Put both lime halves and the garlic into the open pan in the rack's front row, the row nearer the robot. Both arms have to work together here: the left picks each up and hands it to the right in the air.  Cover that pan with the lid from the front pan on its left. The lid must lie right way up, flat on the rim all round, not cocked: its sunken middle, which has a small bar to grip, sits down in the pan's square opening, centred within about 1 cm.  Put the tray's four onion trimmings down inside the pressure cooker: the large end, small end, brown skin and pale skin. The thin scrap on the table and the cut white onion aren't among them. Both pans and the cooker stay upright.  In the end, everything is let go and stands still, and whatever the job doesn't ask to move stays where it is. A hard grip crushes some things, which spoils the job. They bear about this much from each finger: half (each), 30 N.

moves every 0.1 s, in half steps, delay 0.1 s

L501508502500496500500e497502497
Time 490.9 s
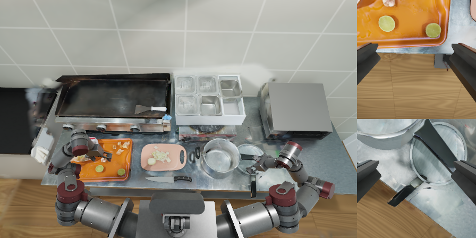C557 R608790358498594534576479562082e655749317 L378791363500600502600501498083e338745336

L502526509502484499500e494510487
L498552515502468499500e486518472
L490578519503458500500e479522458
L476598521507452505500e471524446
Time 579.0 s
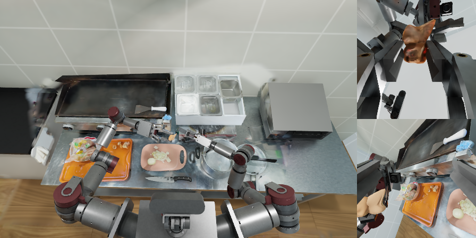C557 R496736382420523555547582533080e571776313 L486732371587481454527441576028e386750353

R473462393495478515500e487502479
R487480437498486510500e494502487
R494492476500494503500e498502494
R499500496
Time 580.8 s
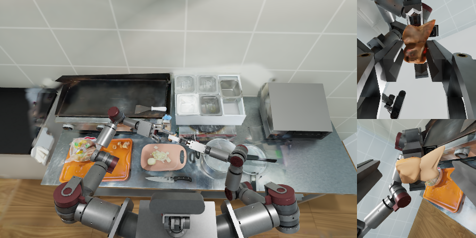C557 R483732375413518545536586535071e568775312 L486732371587481454527441576028e386750353

R500500500500500500460e523504514
R500500500500500500460e523504514
R500500500502500499460
R501500502500500500460
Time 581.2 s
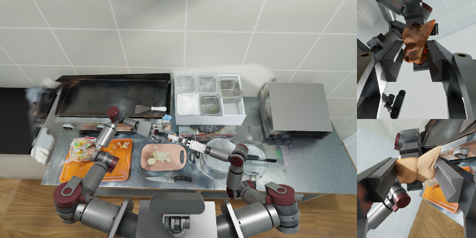C557 R484732375413519546537586535045e570775313 L486731371587481455527441576028e386750353

R499500498500500500460
hold
L500500500500500500528
L500500500500500500528
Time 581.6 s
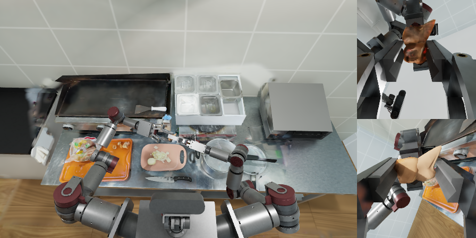C557 R484732375413519546537586535045e570775313 L486731371587481455527441576034e386750353

L500500500498500501521
L500500500500500500505
hold
hold
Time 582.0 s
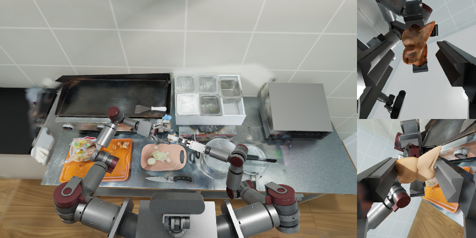C557 R483732375413519546537586536045e571775314 L486731371587481455527441576054e386750353

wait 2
R509526508499498493490e512502505
R538592531499498472490e537504521
R586672555495498446490e570504537
R647726565489496427490e599500552
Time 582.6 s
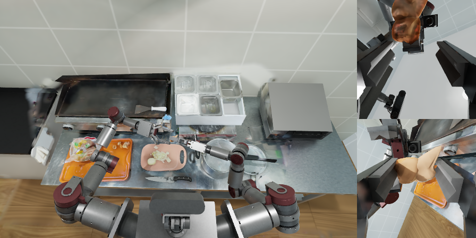C557 R491751380417536543552577536045e579776317 L486731371587481455527441576054e386750353

R710738558483492420490e621492556
R756716536475490420490e631482552
R772670506471490430490e630472542
R753616482468492445490e617468530
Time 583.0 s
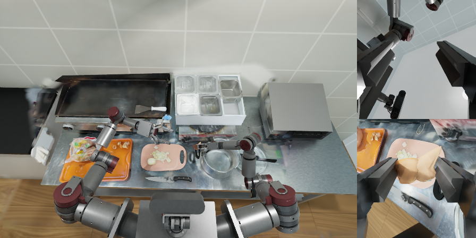C557 R538796386448581527584543533045e600773326 L486731371587481455527441576054e386750353

R704568472471494461490e591470519
R629532477483498478490e557478511
R552508492493500492490e524492503
R513502499
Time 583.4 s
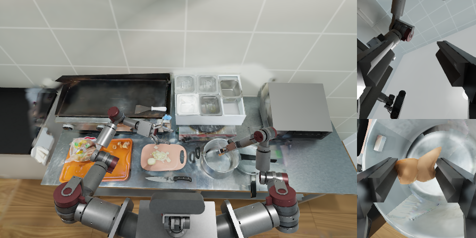C557 R567805382463592514590531531045e615769329 L486731371587481455527441576054e386750353

hold
hold
hold
R495510504499502498490e497502500
R488540516498508494490e492506497
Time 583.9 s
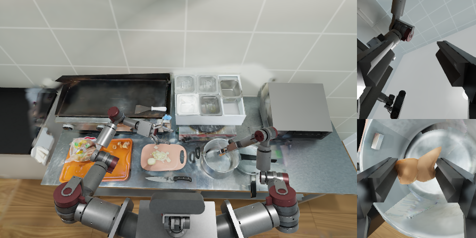C557 R567806382464592514590531530045e615770329 L486731371587481455527441576054e386750353

R480582531495516488490e485510495
R479618537493520483490e481514493
R489638539494520478490e479514494
R503644534499518474490e479514492
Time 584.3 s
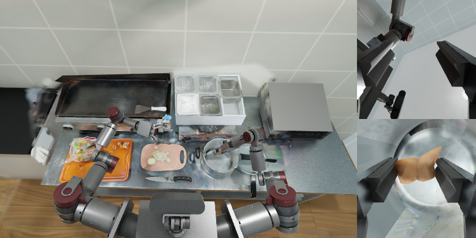C557 R564828390477596514596521516045e612772328 L486731371587481455527441576054e386750353

R514632528504514475490e482514492
R518604521506510479490e488510492
R516564512504506486490e492506497
R507524505502502493490e494502500
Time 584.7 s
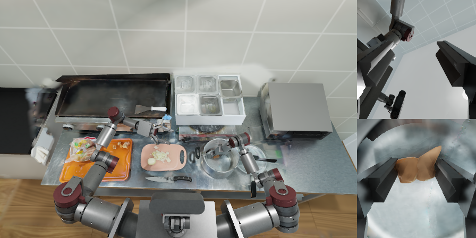C557 R568850395493598518600506508045e610774327 L486731371587481455527441576054e386750353

R501504502
hold
hold
hold
R500500500500500500514
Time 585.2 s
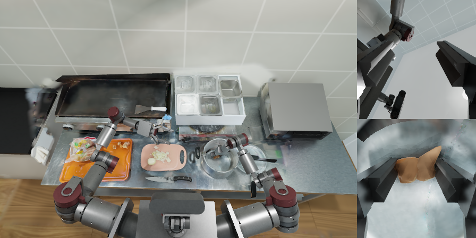C557 R568850395493598519600505508045e609774327 L486731371587481455527441576054e386750353

R500500500500500500514
R500500500500500500512
hold
R503460492
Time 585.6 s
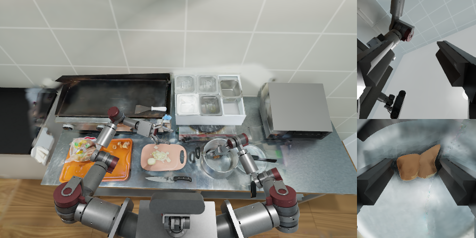C557 R568850395493598519600505508057e610773327 L486731371587481455527441576054e386750353

R505420485
R505404482500494506500
R506404479501490510500
R506406476502488514500
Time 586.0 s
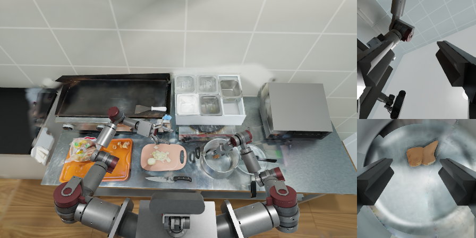C557 R567832390489598518599509511057e613771329 L486731371587481455527441576054e386750353

R503408473500484518500
R505408472502482520500
R503408473502482520500
R505408472502484520524
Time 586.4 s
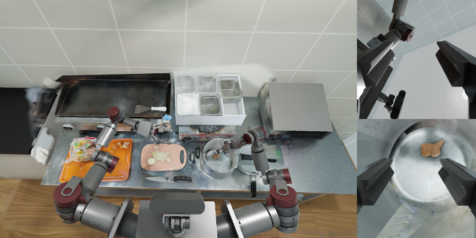C557 R567813384473595516594523524057e620768330 L486731371587481455527441576054e386750353

R503406473500484521524
R502446485499490511516
R503484497
hold
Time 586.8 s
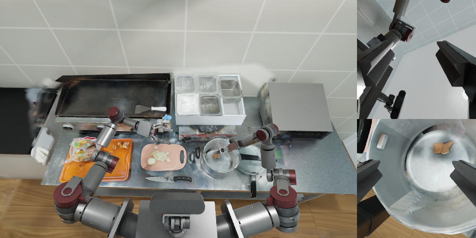C557 R568801381463592514590531531080e623764332 L486731371587481455527441576054e385750353

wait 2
L500522506505498506500e496498501
L493580522518490521500e479496500
L474658547538482541500e456494499
L437728574557480559500e439490497
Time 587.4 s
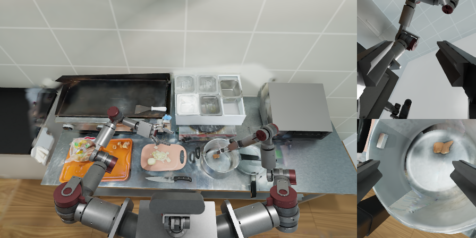C557 R568801381463592514590531531080e623764332 L485748375591501459532434568054e381749353

L380776597570482574500e427486495
L311794612575490586500e416486489
L367674569542496554500e450490491
L331656566543504555500e448488490
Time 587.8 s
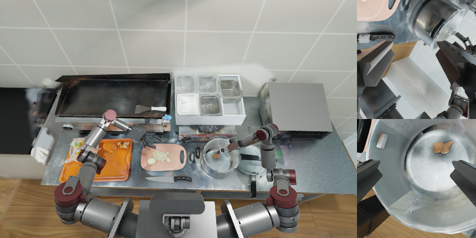C557 R568801381463592514590531531080e623764332 L457799393578559479562433541055e367747352

L239698585563520581500e430484481
L305628557537512558500e451488487
L303592545531516553500e456488486
L243600553539534572500e445484479
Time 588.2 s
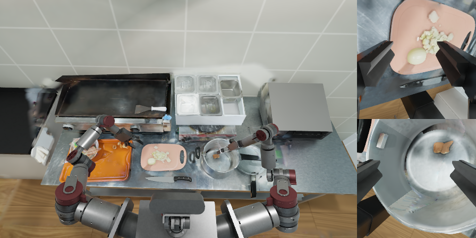C557 R568801381463592514590531531080e623764332 L417827407543590498590458509055e357744348

L222584544533536574500e442482476
L291544526522530555500e456486480
L375520512511518533500e473492487
L452508503503508513500e490496495
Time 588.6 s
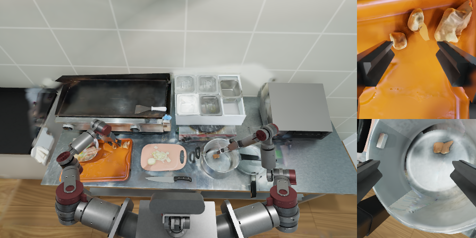C557 R568801381463592514590531531080e623764332 L372840413503599510599499485055e349742345

L490502501
hold
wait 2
L498510501500500500493
L498522504500498500493
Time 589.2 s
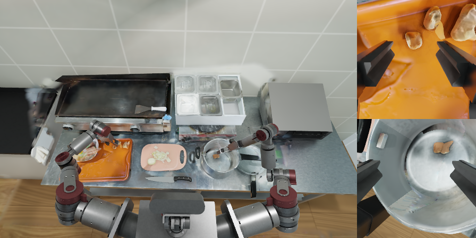C557 R568801381463592514590531531080e623764332 L371840413502599511599500484053e348742345

L498528501500498500493
L501528502
L498528501
L501528502
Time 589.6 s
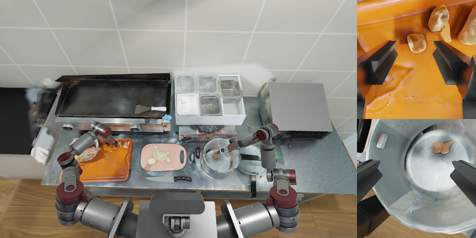C557 R568801381463592514590531531080e623764332 L370846414502599511599500485047e350744345

L501528502
L501528502
L501516502499500498493
L502504499497500500493
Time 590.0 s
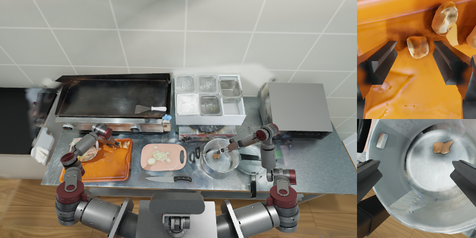C557 R568801381463592514590531531080e623764332 L370851414502599510599500484045e353746346

L502500499500500500486
L503500500500500500486
L500500500500500500486
L501500502500500500486
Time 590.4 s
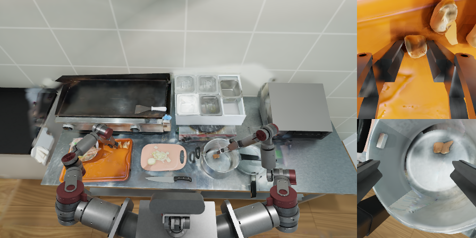C557 R568801381463592514590531531080e623764332 L370851414502600510599500485026e353746346

L500500500500500500486
L500500500500500500487
L499472498500500500493
L500444497500500500493
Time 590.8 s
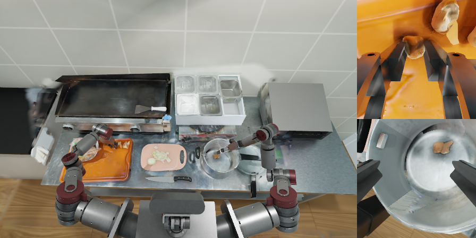C557 R568801381463592514590531531080e623764332 L371850413502600509599499484022e352745346

L494432500501500502493
L497432500
L496460501
L497488503
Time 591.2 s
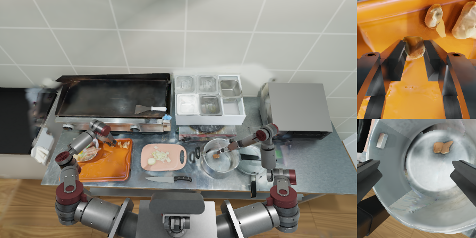C557 R568801381463592514590531531080e623764332 L371838413502600510599500484022e348741345

hold
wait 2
L523498499499496493490e504502502
L586488491493484477490e518506508
L666468480483470454490e536512516
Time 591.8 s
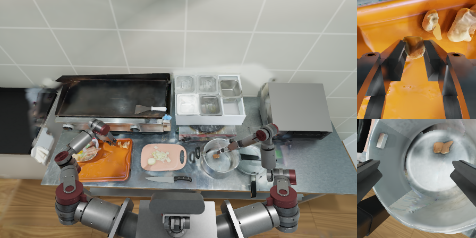C557 R568801381463592514590531531080e623764332 L377837412508599508599493490022e350741346

L745438463470464433490e551518522
L798394443457462418490e565520525
L691424460474480449490e542512514
L696390448465486445490e550514515
